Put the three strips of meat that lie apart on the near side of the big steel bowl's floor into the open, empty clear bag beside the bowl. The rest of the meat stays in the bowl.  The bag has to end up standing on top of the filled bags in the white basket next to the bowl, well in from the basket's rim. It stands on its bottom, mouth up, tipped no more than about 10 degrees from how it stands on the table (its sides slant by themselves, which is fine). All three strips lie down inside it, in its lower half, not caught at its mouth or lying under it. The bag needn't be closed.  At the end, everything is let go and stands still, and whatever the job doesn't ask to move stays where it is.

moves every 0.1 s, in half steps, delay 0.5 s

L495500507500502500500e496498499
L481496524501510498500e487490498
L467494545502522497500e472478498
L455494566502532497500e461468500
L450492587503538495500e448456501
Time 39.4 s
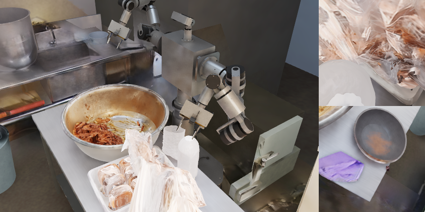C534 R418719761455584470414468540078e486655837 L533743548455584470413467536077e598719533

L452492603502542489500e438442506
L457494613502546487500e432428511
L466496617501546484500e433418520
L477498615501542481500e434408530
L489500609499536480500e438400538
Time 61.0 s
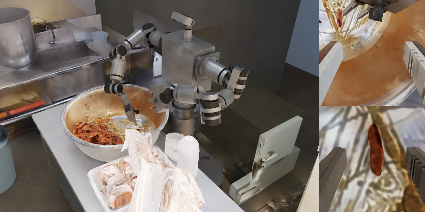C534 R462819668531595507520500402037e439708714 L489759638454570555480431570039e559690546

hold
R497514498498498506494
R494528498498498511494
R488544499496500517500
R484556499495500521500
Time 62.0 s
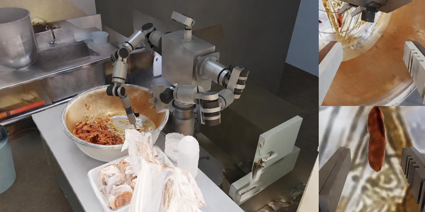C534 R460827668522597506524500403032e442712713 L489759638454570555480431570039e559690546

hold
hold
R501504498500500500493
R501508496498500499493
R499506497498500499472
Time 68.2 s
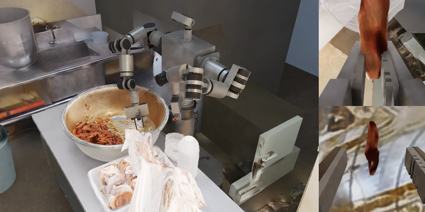C534 R471816650516594469404507472037e446695711 L532774620518598495518502598008e543673571

R501526506 L500564500499500502493
R500534507 L500590500
R502542508 L501602498500502507493
R502548508 L500606500499502512493
R502542508 L500602500501502513493
R503534507 L502598501503500514493
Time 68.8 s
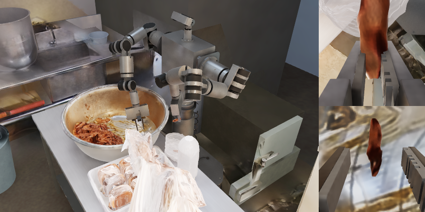C534 R471819650516594469404507472033e446698710 L532779620517598495517502598008e542675571

R502526504 L501580498500500510493
R502520501 L501562496500502507493
R500510500 L497554493e496550495
L497550491e499554487
L498544489
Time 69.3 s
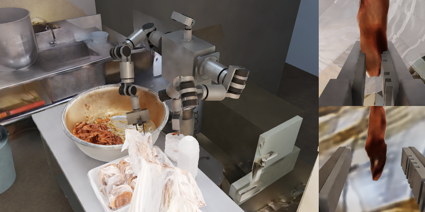C534 R471829652516594469404507472032e445706710 L531805619507600495517504598008e535688576

L498538489
L499522494
L500506500
hold
hold
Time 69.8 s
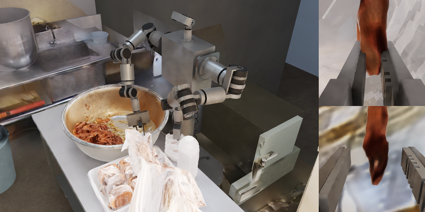C534 R471832652516594469404507472032e445710711 L531821618503600495518505598008e532700577

R499508502501502498492 L502498501500500500514
R498516503501502498492 L503498502501500498514
R501514503501502498473 L503480502501500498505
R502506501500500500474 L502462504
R500502500500500500493 L502430508499500497500
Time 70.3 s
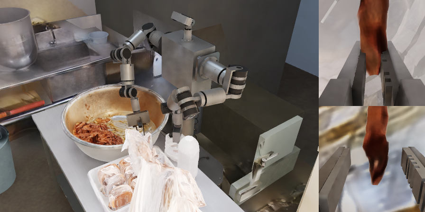C534 R471832652516594469404507472032e445710711 L530825616503600495517505598008e532703577

R500502500500500500493 L505406511499500494500
R497482501500500500493 L503388509498500489500
R493462500 L503378507500500483500e526440476
R488428497496492502493 L502374504500498486500e531442475
R489402495493482503493 L502374504500498490500
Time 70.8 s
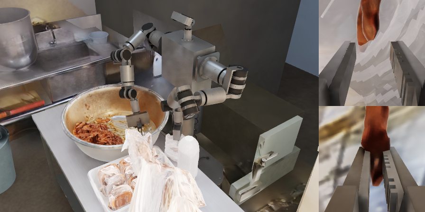C534 R471834652516594469404508473008e445712711 L531819618504600496518503598022e533699576

R499394487484458509493 L480380511509492501517
R513396485477436513493 L462388517519484511517
R518400484475430512493 L428420528536470525505
R518406484474428514493 L400450541550458534500
R520408485475428515493 L390464544556456536500
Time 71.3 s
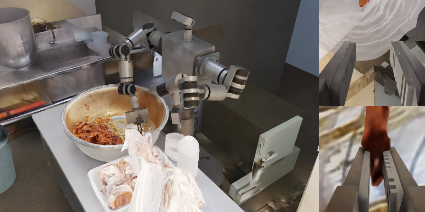C534 R470824652517593469405507468008e443704712 L532788620516599495519502598022e539683570

R521408483475428515493 L390468544557456537500
R523408484475428512493e471494529 L398472539552458533500
R523410484475428512493e475500522 L406472538548462533500
R519418486477432513493 L433480527535472524500
R521422487478438511493 L457488517521482515500
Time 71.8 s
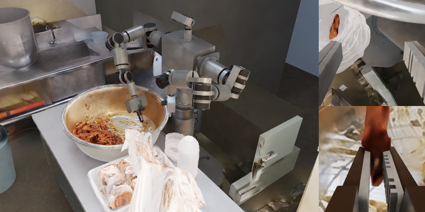C534 R475797648529588463442485420008e434689720 L515766627494596527496473596039e552678556

R514442490484456509493 L479494510510492507500
R512462493491472506493 L496498502e502514497
R507482497496486502493 Le502512497
R503496499
R500500500e503492499
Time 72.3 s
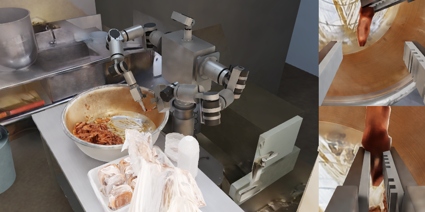C534 R480773644542584466507460409008e429686725 L491759637456572554480434572039e560690546

Re504490501
hold
hold
hold
hold
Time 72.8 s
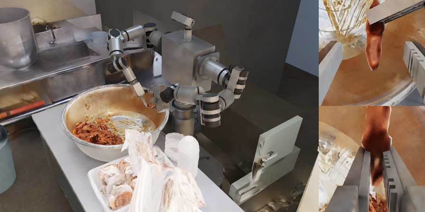C534 R482767643546583469524455414008e430685724 L490759638454570555480431570039e560692545

L503512514
L505522525503500499500
L504530534503502499493
L497536539500500500493
L492534533
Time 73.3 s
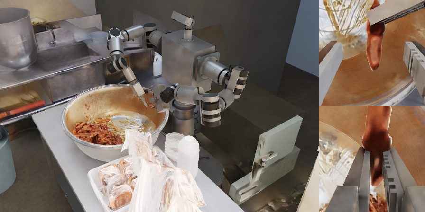C534 R482767643546584469524455414008e430684724 L490759638454570555480431570039e559692546

L488526525e473512522
L491516513500502500467e487518508
L498506506500502500467
L500500500500498500488
L500500500500500500493
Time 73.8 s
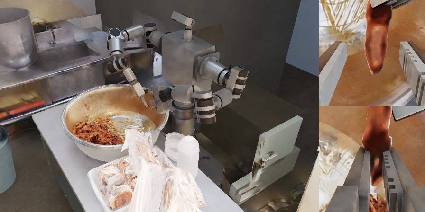C534 R483767643546583469524455414008e430684724 L490766645454569556479431569033e553692550

L500500500500500500493e502508497
L500500500500500500493
hold
hold
hold
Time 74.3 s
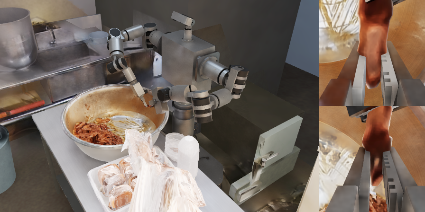C534 R482767643546583469525455414008e430684724 L488769647454569556480431569008e550693553

R499498502500500500530
R499498502500500500530
R490482508500500500515
R482466512
R462448535505504503500e497438537 L518502488492506494493
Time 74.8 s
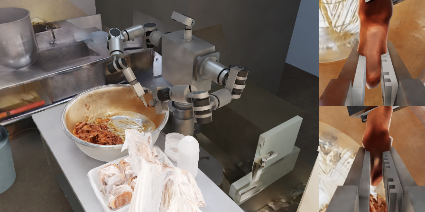C534 R482767643546584469525455414007e430684724 L488769648455569556480431569008e550693553

R444436557511510505500e498416552 L536506479483512489493
R431438579518518510500 L569508460468518476493
R429450597525522512500 L594510443455528467493
R428454601529524515500 L610510435449532461493
R428454601528524516500 L615512431446534458493
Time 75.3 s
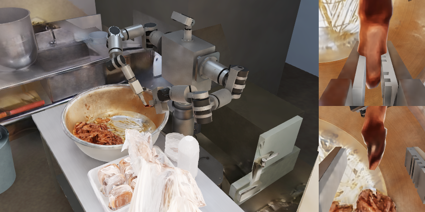C534 R479762645545584470524456414037e429680728 L489769647456570555480432571007e550693553

R433456595526522515500 L609510432447534461493
R437458588525522512500 L604508436449532465493
R453470565518516510500 L576506453462524474493
R470480545510510507500 L550504469475516483493
R485490521505506503500 L525502485488506492493
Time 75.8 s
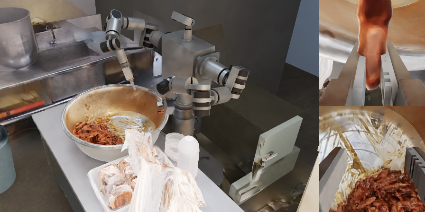C534 R462748668531593481510477403037e431659742 L512772633489594531486468594007e550683557

R497496505 L507502497
L500500500
hold
hold
L501518498
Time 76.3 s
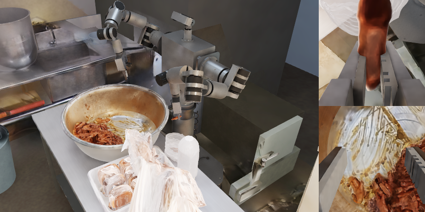C534 R450740685521598493497494400037e435649752 L532774621516599496504503600007e543675569

L501534498
L501564498
L500588500
L502600501498500506494
L502606501498500511494
L502602501501502513494
L502598501500502514494
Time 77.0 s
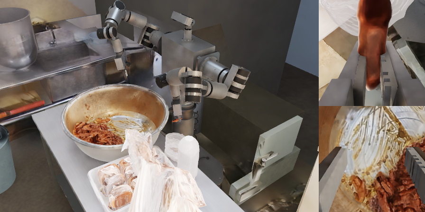C534 R449740686520598494496494400037e435649752 L532779620516599496504504600007e541677570

L499580497500502510494
L499562494501502506494e492548502
L498552492
L497550491
L497544491
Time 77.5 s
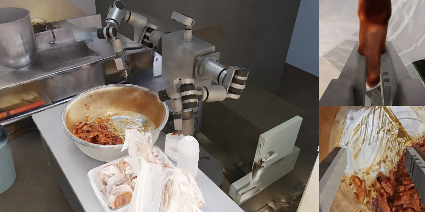C534 R449740686521598494496494400037e435649752 L532806620508600495503505600007e535691574

L497538491
L499520494
L501504498
hold
hold
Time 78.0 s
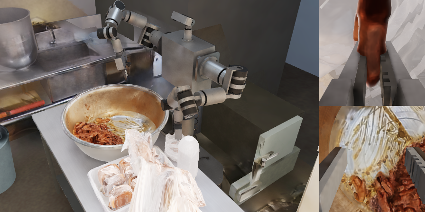C534 R449740686521598494496494400037e435649752 L531821618504600495504505600007e532701576

hold
L499500502501500503515
L498498503501502503515
L499482504499502502505
L501466506
L503436507501500498500e511460483
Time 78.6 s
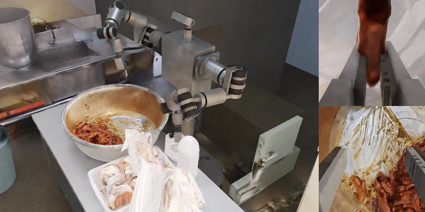C534 R449740686521598494496494400037e435649752 L531825617504600495504505600007e532704576

L504414508501500496500e516446477
L503396507500498490500
L503386507499498484500
L501392496496476488518
L502402487493456493518
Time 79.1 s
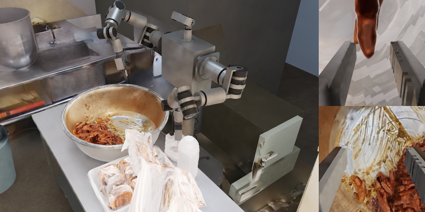C534 R449740686521598494496494400037e435649752 L531819618503600495505505600021e533700576

L500436476489440502500
L497468469486430510500
L497480469488436511500
L496482473489440509500
L499488480491456506500
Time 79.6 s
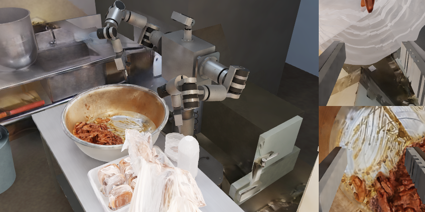C534 R449740686521598494496494400037e435649752 L533792619514599495494506600037e538685571

L497492486494472505500
L498496492496488502500
Le501506496
Le500508493
hold
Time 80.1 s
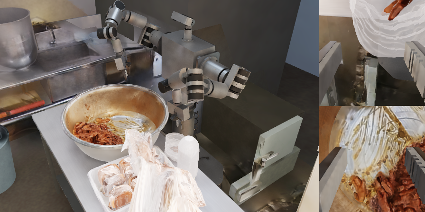C534 R449740686521598494496494400037e435649752 L532784612512599492439514578039e543674570

hold
hold
L506516499500494500500
L513532499500490500500
L524560497500482500500
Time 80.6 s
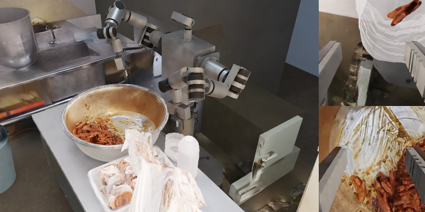C534 R449740686521598494496494400037e435649752 L532783611511599490433515573039e544673569

L531582494500476500500
L529578496500482500500
L524570497500486500500
L517562497502492501500e486554495
L513558499e488554492
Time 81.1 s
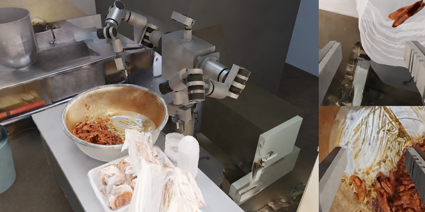C534 R449740686521598494496494400037e435649752 L534788610511599491428515568039e543675569

L508548498
L506540499
L503524499500500500461
L503510499500500500461
L500502500500500500481
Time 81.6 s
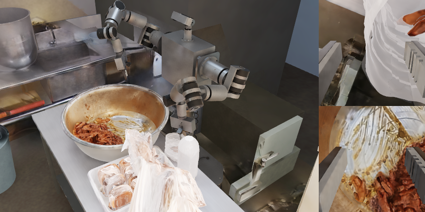C534 R449740686521598494496494400037e435649752 L540807609512599493419514557039e538687570

hold
hold
hold
hold
hold
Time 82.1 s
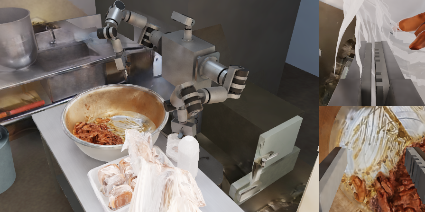C534 R449740686521598494496494400037e435649752 L541814609512599493419514557002e536693571

L504482505
L506464509
L505446513
L508434517
L508426506497500493498
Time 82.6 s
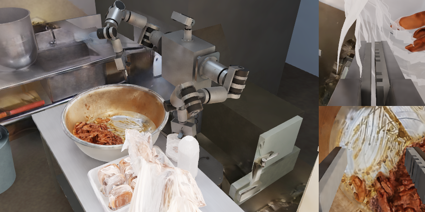C534 R449740686521598494496494400037e435649752 L541814609512599493419514557002e536692571

L507422493495500489498
L505410493497498493498e537454474
L501398496e545450470
L498388499
L498380499
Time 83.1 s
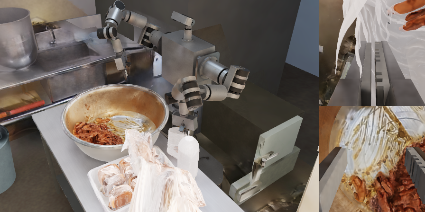C534 R449740686521598494496494400037e435649752 L543801612513599493420515558002e539684570

L498376499
L498376499
L498378496
L495378494e548460497
L473394469501502503498e542478488
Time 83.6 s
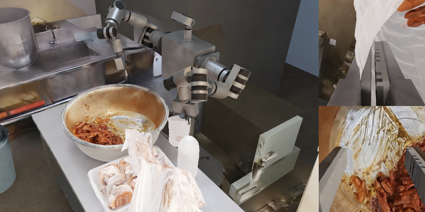C534 R449740686521598494496494400037e435649752 L544775611518598491420519557002e549670565

L453410444
L439446422499502504498
L429480408501504506498
L427496404502502504498
L427500404501502503498
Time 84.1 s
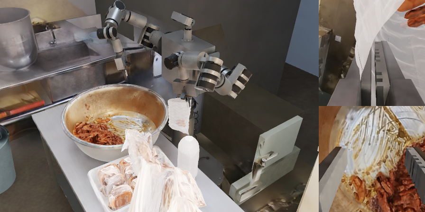C534 R449740686521598494496494400037e435649752 L542743609517598491421519558002e563657563

L426502403501504503498
L426502403501504503498
L426502403
L427502404499502502498
L426508406499504502498
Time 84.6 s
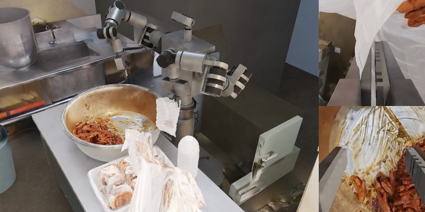C534 R449740686521598494496494400037e435649752 L524733587513599492422515561002e567659557

L426514406500504500498
L438538424
L449560441498500499498
L461580461
L473594479
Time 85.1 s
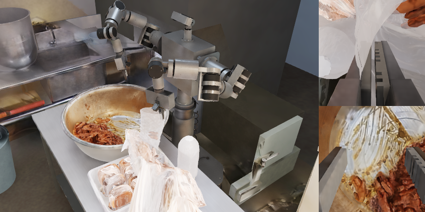C534 R449740686521598494496494400037e435649752 L504733561510599491425513565002e559667558

L483582489
L490564493
L493548495
L497536498
L498530499
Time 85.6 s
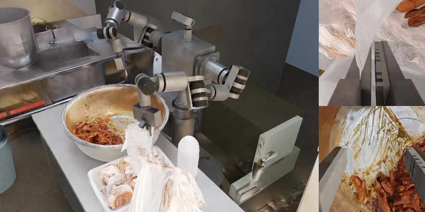C534 R449740686521598494496494400037e435649752 L490747545510599491426514566002e545680563

L500530500
L500518500
L500504500
hold
hold
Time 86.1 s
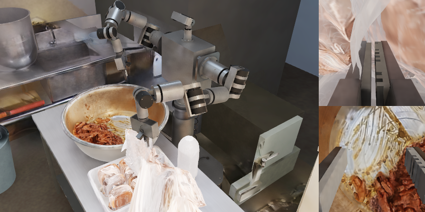C534 R449740686521598494496494400037e435649752 L487761544510599491426514566002e542689563

hold
L500500500500500500529
L500498500500500500529
L502480504500500500514
L504462508
L505438513
L508420517
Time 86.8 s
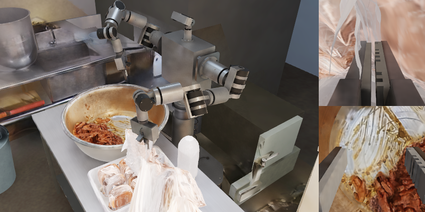C534 R449740686521598494496494400037e435649752 L487764544510599491426514566010e542690562

L522416517498500503500
L539420517495500507500
L573428511492502516500
L598436509488502521500
L599440507485500521500
